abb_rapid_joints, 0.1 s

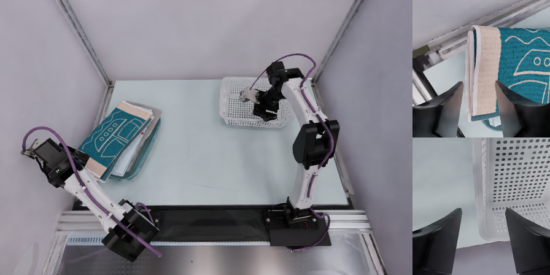R joints 8 115 110 -73 -15 -75, 415 -231 163, 16 28 -95, 98 -10 14, 63. L joints 51 50 51 -45 1 -19, 163 489 201, 47 54 -70, 87 -43 25, 47. Camera -172 10 943, 51 1 -86, 0 -100 -2
T_ROB_R: MoveAbsJ [8.4,114.7,110.0,-73.4,-14.6,-75.0], vmax, fine, tool0;
T_ROB_R: g_MoveTo 62.9;
T_ROB_L: MoveAbsJ [50.9,50.1,51.4,-45.5,1.1,-18.5], vmax, fine, tool0;
T_ROB_L: g_MoveTo 46.8;

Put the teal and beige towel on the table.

T_ROB_R: MoveAbsJ [10.5,116.4,104.8,-66.1,-14.2,-72.6], vmax, fine, tool0;
T_ROB_R: g_MoveTo 62.2;
T_ROB_L: MoveAbsJ [50.1,48.4,42.5,-38.1,0.7,-18.8], vmax, fine, tool0;
T_ROB_L: g_MoveTo 46.0;
